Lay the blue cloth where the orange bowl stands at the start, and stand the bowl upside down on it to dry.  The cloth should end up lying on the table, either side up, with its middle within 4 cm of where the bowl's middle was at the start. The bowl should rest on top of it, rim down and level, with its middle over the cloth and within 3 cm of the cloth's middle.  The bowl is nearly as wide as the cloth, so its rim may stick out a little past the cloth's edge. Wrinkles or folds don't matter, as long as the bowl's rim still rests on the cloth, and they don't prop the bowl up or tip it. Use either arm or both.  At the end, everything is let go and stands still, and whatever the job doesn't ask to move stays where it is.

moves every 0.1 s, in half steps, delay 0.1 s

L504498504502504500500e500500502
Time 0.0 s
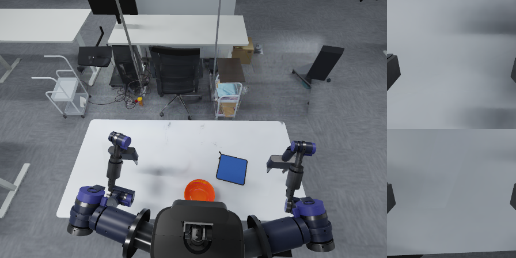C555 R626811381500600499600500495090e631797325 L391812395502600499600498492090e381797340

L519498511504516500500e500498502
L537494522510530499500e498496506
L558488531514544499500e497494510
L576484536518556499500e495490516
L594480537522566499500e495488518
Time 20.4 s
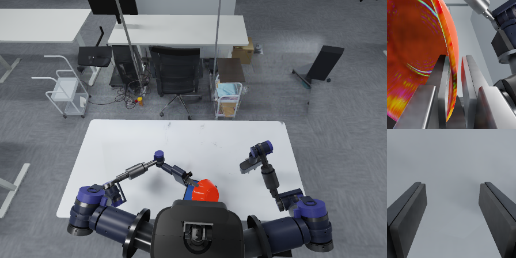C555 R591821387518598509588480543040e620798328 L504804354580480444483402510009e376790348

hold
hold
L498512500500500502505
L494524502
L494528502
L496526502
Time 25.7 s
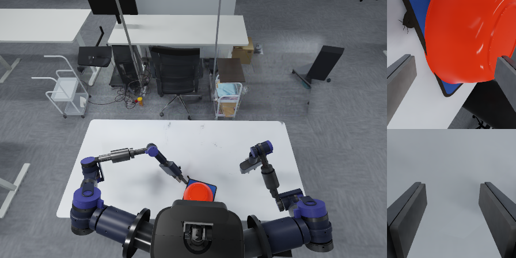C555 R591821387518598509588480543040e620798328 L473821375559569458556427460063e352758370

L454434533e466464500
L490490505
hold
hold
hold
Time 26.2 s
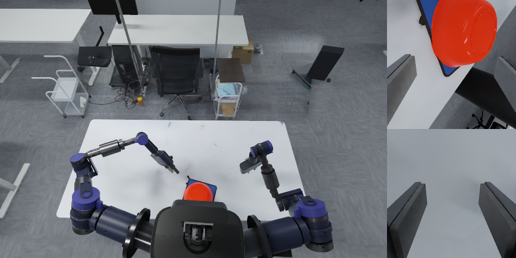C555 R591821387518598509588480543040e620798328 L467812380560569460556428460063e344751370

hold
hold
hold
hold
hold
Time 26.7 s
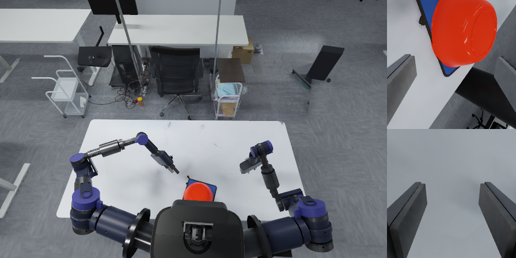C555 R591821387518598509588480543040e620798328 L467812380560569460556428460063e344751370

hold
hold
hold
hold
hold
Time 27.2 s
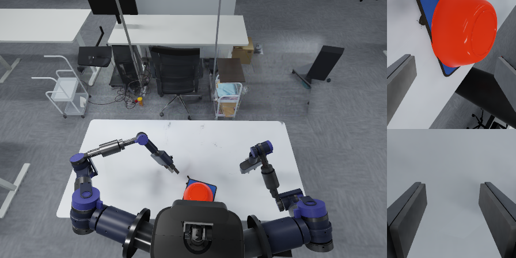C555 R591821387518598509588480543040e620798328 L467812380560569460556428460063e344751370

done
